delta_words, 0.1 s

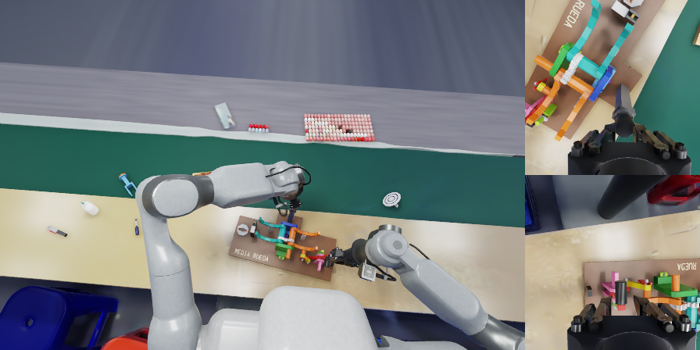R 258 1061 191, -25 97 7, -94 -26 24, 33. L 132 1052 400, 20 98 7, -35 0 94, 26. Camera 1256, 1 90 45, 100 -1 0

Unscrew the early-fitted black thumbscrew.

R right 0 open 1 L right 0 ccw 9 close 26
